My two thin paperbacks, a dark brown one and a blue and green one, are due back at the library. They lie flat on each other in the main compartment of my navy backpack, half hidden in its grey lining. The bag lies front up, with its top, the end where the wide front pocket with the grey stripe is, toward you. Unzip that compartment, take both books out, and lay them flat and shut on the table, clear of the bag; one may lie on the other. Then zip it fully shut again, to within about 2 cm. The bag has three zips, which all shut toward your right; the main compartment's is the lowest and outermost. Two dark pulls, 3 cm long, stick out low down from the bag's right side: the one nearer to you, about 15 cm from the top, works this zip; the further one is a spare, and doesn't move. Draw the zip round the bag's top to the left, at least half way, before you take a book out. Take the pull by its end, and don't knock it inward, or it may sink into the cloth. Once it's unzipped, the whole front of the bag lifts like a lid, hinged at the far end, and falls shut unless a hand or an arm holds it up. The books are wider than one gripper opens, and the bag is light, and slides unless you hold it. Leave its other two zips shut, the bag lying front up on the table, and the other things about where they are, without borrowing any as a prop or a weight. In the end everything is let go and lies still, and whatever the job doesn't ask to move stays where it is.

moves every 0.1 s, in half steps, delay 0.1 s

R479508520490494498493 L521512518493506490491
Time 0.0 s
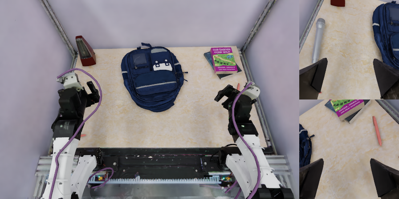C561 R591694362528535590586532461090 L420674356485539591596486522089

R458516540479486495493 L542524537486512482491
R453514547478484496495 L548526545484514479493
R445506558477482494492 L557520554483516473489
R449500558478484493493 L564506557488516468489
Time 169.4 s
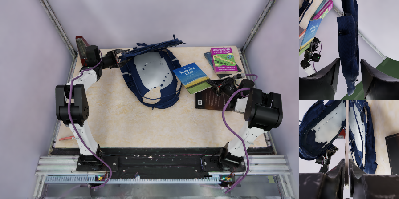C561 R572709393444520580507598480007 L466681416575527560473429565040

R557502427495536496493
R556506426493538495493
R553510425491536496493
R555518424488536495493
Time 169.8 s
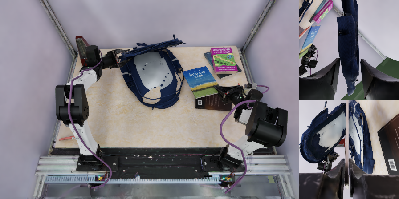C561 R581706380461522590506598479007 L466681416575527560473429565040

R554528422485536497493
R546538433482532500493
R539562441473522500493
R536584452466512500493
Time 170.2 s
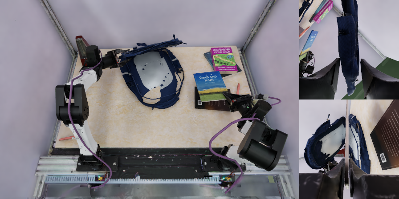C561 R590705370478524595506597477007 L466681416575527560473429565040

R524604463462506500493
R509608470464500501493
R495600482469498501507
R494588489472498499500
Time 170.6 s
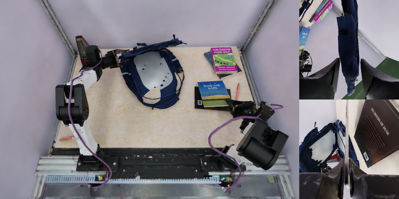C561 R595716365482537591505593463007 L466681416575527560473429565040

R496568493478500496514
R497560495478500493508
R499560494476500492518
R499556494477502494510
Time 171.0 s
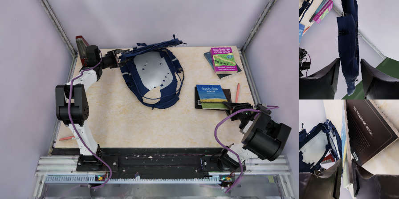C561 R594723364481545588506589456018 L466681416575527560473429565040

R502550483475502495513
R502548470473502496505
R506542456471502497500
R509534448473502496500
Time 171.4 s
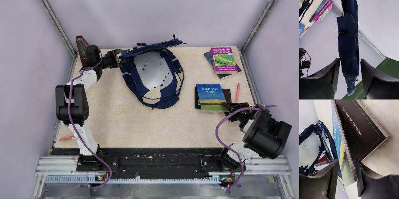C561 R594728363482552584509585449031 L466681416575527560473429565040

R512526442476502497500
R508526442476502497500
R503528444475500500500
R495526451477498503500
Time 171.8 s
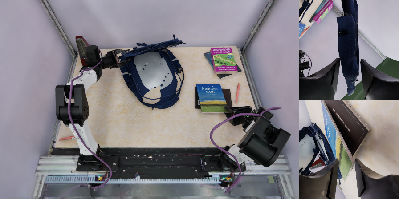C561 R597728357486558580511581443031 L466681416575527560473429565040

R496524457479498502500
R495524460481498503500
R492524463481498503500
R494522463482498505500
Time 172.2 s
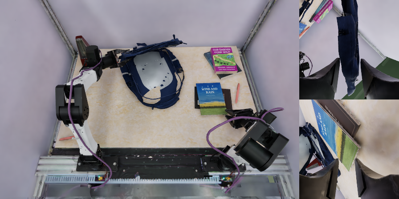C561 R598729352486562577512578439031 L466681416575527560473429565040

R493520465484500504500
R496518471486500503500
R492518477488500504500
R490518480488500504500
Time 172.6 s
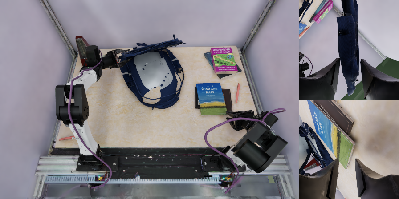C561 R599729350486565575513576437031 L466681416575527560473429565040

R492518484489500506500
R493518486489500506500
R493518486489500506500
R494516488491500505500
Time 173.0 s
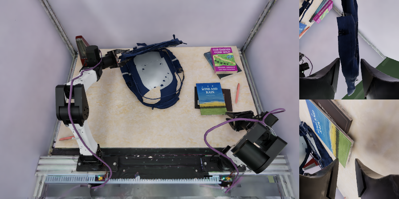C561 R598730349486566574513576436031 L466681416575527560473429565040

R495514491493502504500
R499510494
R501506497
R499504498
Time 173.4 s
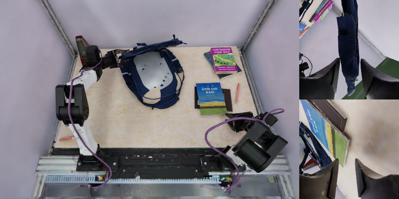C561 R598731348485568572512574433031 L466681416575527560473429565040

hold
hold
hold
R495470498 L507518483504502503490
R489440497 L514538466508504507490
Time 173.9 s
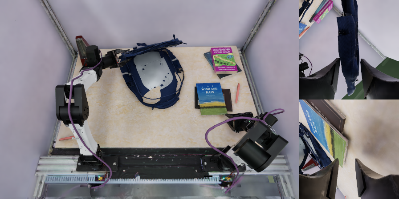C561 R598732347485568572511573433031 L466681416575527560473429565040

R487420498 L518548457512504510490
R480408501 L521558449515504515490
R462416497496500505500 L524564442514506518490
R455438492491498509500 L522558448511506517490
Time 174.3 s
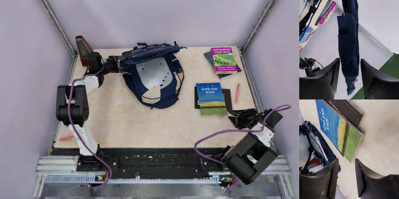C561 R598720348488566574514575436031 L467688411575524561478421558040

R437452497490494498500 L522562450512508519490
R428464499487490489500 L523566450513510520490
R422472502489488483500 L521568449510510520490
R427474507492490480500 L518572452509512522518
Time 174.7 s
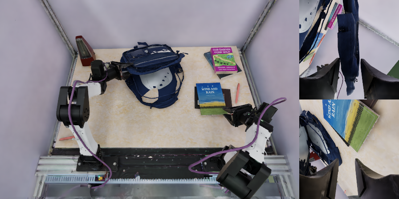C561 R587712348484569571522573435031 L469695406574523563487413547040

R436480511492496477500 L515576456507512526518
R430482514492496475500 L515582459506512529517
R430478516494498471500 L511582465507512530514
R435474523496500471500 L504586473505510531512
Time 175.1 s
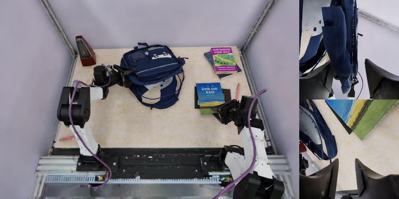C561 R572710349482573566539567436031 L472703400575526561501408539058

R439476525498504470500 L501590477501508533509
R440478527498504470500 L495594478500506534510
R440478527499504469500 L491596478497506533509
R440478527501504468500 L487598475495506534507
